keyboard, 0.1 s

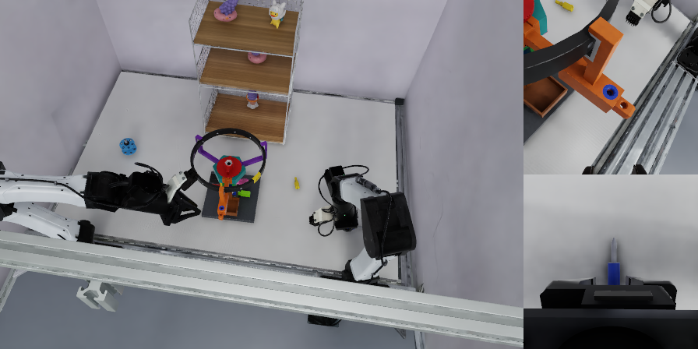R 276 1178 568, 26 97 2, 1 2 -100, 34. L -173 984 517, 77 62 16, 43 -32 -84, 22. Camera 1202, 1 84 54, 100 -1 0

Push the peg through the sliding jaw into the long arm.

R> f1
